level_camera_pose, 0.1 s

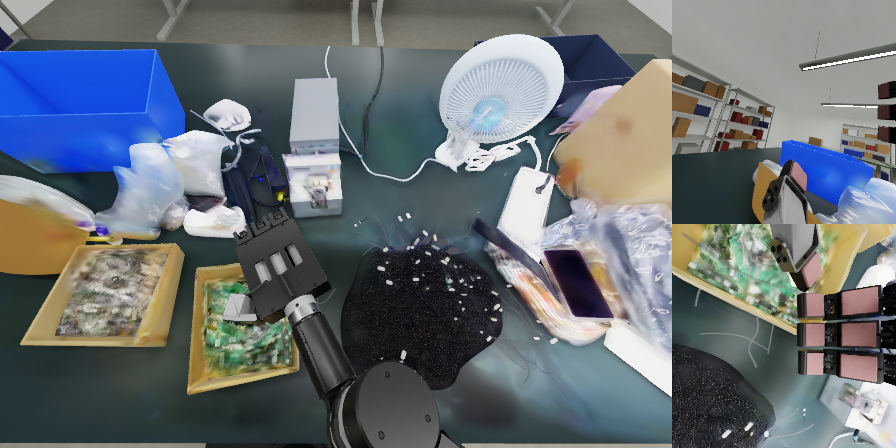R -127 504 152, -86 51 8, 29 34 89, 10, tips -19 94 158, -32 98 129, -35 119 106, -36 141 85. L -577 326 75, -2 60 80, -2 80 -60, 122, tips -34 -91 164, 69 -223 214, 66 -250 189, 61 -267 155. Camera 586, 2 87 49, 100 -2 0
R468626288414551508529534589010t500500500i500500500m500500500r500500500 L356582269498560580498580440122t500500500i500500500m500500500r500500500

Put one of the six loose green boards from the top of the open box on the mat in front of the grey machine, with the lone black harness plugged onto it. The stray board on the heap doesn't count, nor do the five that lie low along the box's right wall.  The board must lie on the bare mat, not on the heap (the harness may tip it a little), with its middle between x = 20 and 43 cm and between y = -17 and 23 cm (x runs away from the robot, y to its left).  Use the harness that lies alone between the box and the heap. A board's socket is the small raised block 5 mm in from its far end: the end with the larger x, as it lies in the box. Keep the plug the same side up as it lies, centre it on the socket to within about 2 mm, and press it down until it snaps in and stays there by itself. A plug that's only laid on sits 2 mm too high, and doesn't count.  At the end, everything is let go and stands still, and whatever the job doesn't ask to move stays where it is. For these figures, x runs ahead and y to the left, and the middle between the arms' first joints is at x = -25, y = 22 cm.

R464626286414551504524534591009i499500500r500501501 Li499500500
